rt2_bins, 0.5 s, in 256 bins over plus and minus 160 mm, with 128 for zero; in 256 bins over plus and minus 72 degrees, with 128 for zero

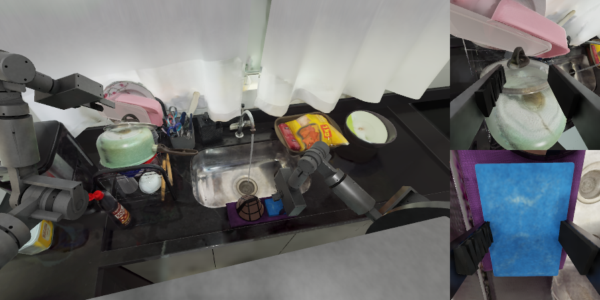R 390 -319 26, 0 11 -99, 100 -3 0, 61. L 713 274 403, 42 -41 -81, -26 -91 33, 46. Base. Head -11 52. Camera 61 -12 892, 61 -13 -78, -20 -98 0

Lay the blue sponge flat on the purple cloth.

0 129 128 129 128 128 127 20 128 128 128 128 128 128 132 128 128 128 128 128
